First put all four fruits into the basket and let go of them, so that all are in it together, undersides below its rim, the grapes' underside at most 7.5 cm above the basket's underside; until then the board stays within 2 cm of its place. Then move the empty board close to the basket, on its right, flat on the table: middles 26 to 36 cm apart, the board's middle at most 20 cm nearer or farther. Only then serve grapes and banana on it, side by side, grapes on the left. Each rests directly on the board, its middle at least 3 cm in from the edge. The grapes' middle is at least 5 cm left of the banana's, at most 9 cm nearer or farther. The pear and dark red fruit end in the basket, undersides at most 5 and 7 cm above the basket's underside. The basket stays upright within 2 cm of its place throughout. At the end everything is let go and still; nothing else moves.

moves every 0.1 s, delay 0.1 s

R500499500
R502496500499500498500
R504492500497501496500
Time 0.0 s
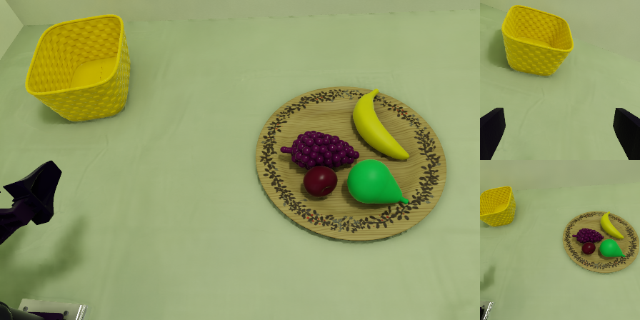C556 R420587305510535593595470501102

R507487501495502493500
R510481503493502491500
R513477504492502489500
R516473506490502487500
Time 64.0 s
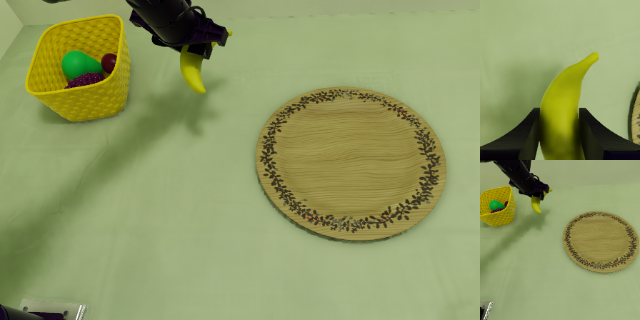C556 R470592364514590542592504460035

R463489510499506502490
R463488511499506502490
R464487512499506501490
R465487512500505501490
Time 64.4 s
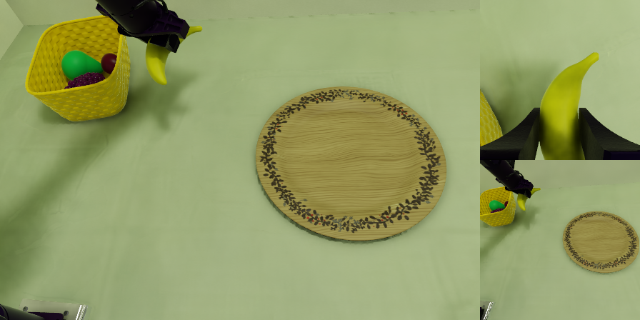C556 R457591369514591539589506455035

R465489511499505502490
R465491511499506502490
R464494511499506502490
R464497512498506502490
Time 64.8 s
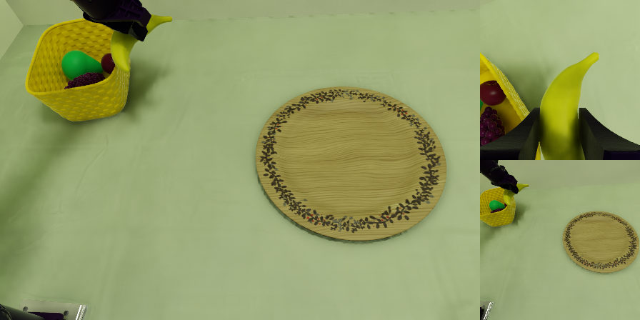C556 R441588374514591538586508450035

R465497512498506502490
R465497512498506501490
R466497511498506501490
R466497512498506501490
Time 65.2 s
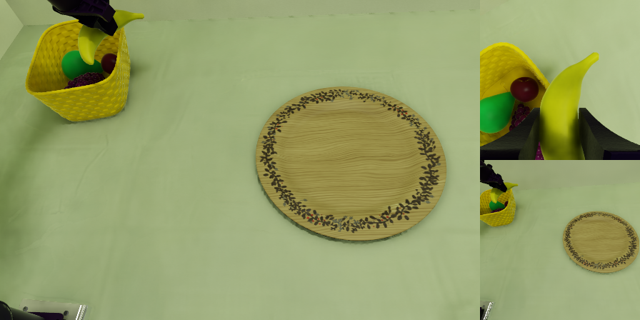C556 R428588380513592536583510445035

R466497511498505501490
R469497510498505501490
R479498506498504501490
R485498505498504500490
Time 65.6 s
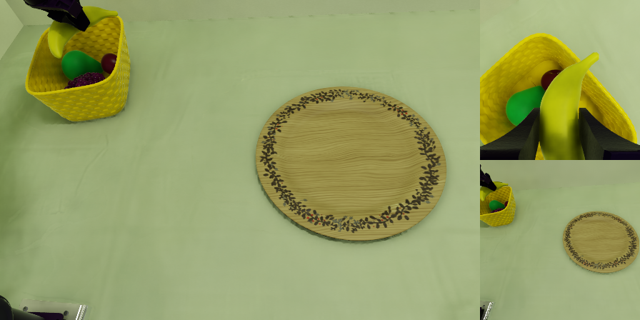C556 R415587384512593534580511441035

R488498504498503500490
R489498504499503500490
R490497503
R493497502499502499490
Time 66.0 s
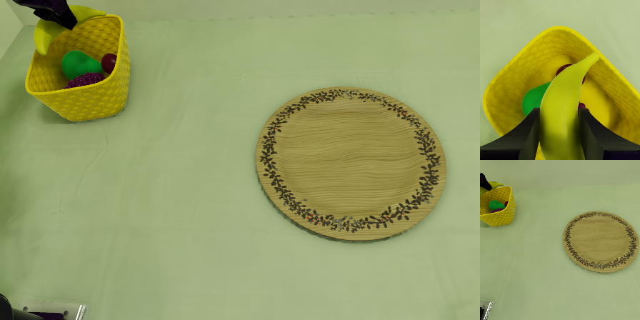C556 R410588386512594533578512439035

R498497500
R500498500
R499498500499502499490
R497498501
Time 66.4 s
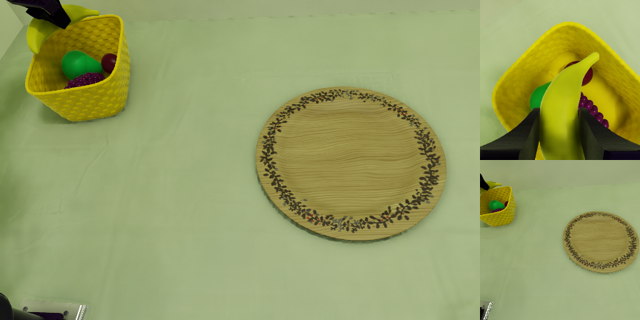C556 R407588387512594532577511438035

R497497501
R498497500
R502497499
R504497499
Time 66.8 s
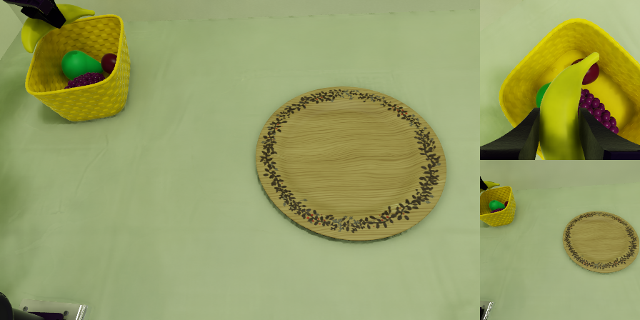C556 R405588388512594532577511437035

R505497498
R505497498
R505497498
R505497498
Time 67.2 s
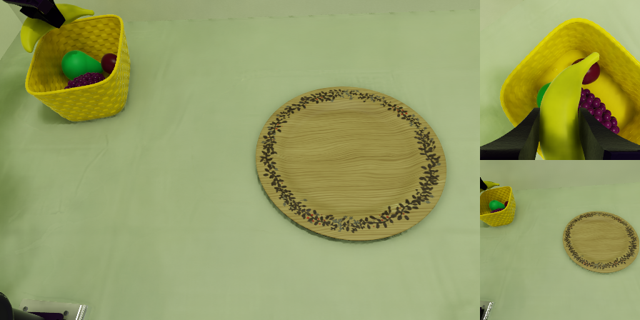C556 R405588388513594532577511437035

R505498499
R503498499
R502498500
R501498500
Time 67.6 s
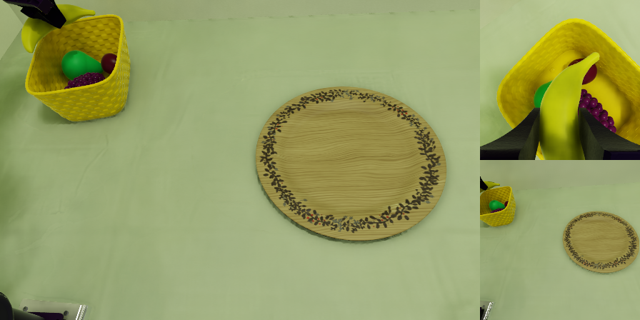C556 R405588388514594531577510437035

R501498500
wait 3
R499498499499493499490
R499498498498485497490
R498498497497480496490
R497499496497478496490
R497501495496477496490
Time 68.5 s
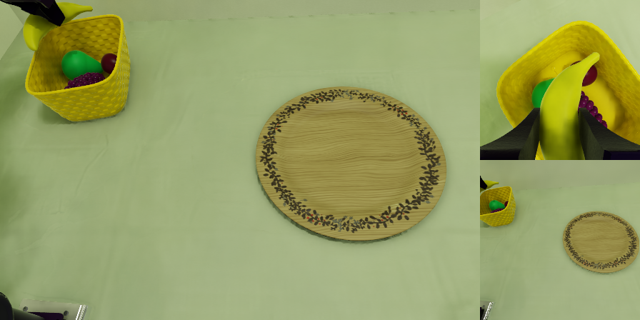C556 R405586388512594532588505453035

R497502495496477496490
R497503494496477497490
R497503494496477497490
R497504494496477497490
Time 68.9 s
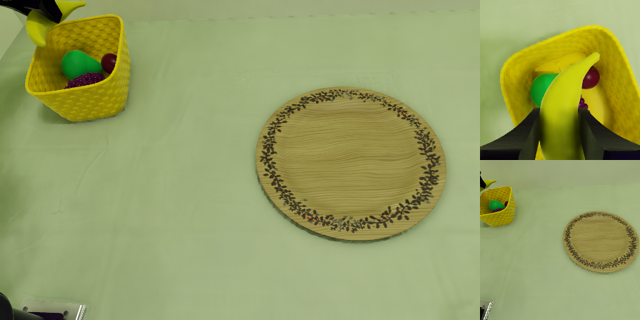C556 R404585387508594532598499478035

R497504494497477497490
R497504494497477497490
R497504494497477497490
R497504495498477497490
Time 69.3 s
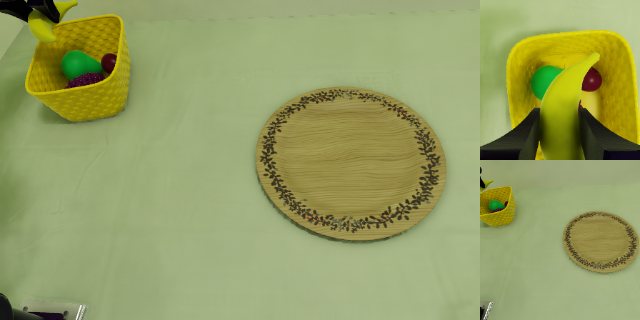C556 R403585387504595531600494505035

R497504494498477497490
R496505494498477497490
R496505495498477497490
R496506496499477497490
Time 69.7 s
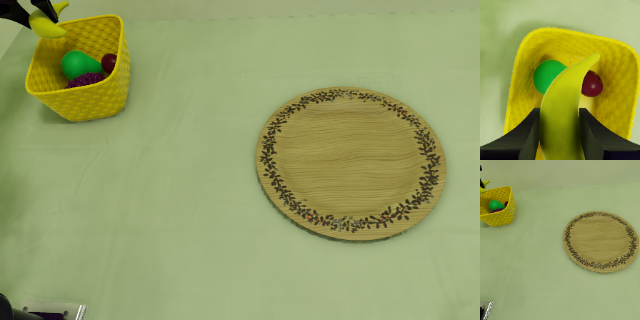C556 R403586386501595530595490528035

R496506495499477498490
R496508495498477498490
R496508497499477498490
R496514497498479498490
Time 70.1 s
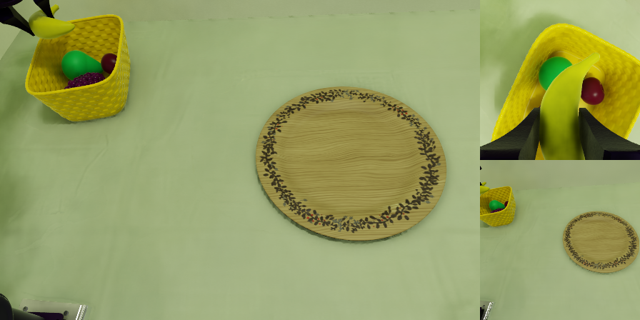C556 R401587386496596529584487553035

R496520498497481499490
R497526499496489500490
R497529500495495501490
R498528501495499501490
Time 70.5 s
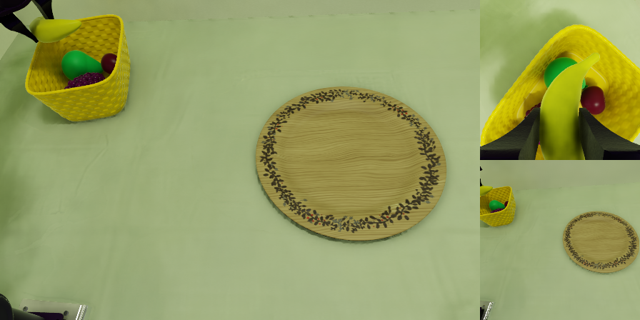C556 R400591385493596526571487569035

R498524502496500501490
R498520502497501501490
R498516503
R498514503499501502490
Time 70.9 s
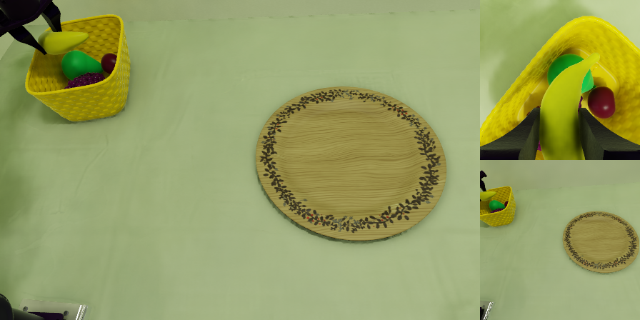C556 R400597385494597522571489570035

R497514503498501502490
R497515503
R497513502
R497509501499501501515
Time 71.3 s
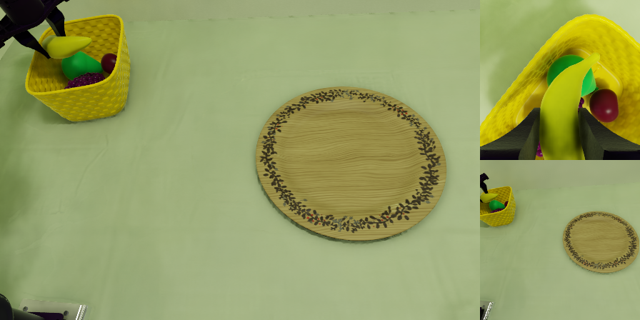C556 R400600386494598520571490570035

R497506502500501502515
R497506502500501502512
R497506502
R497506501
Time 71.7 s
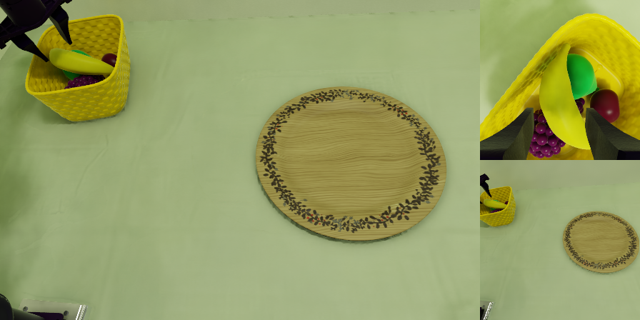C556 R400600386494598520571490570048

R498506500
R499505500
R500504499
R500503499
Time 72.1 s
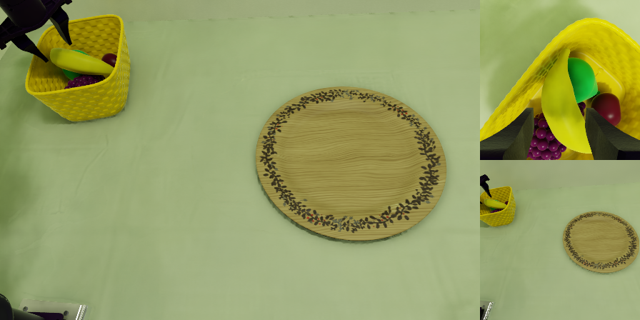C556 R399601386493598521572491569048

hold
hold
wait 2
R503484497502500500500
R505469495505501501500
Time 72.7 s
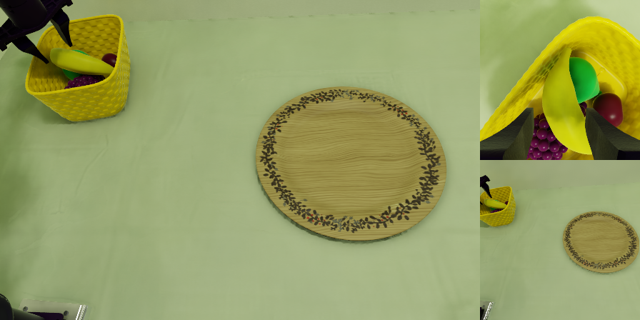C556 R399601386493598520572491569048

R515458490507504501500
R523454486509506501500
R532467484508508501500
R536480484506510501500
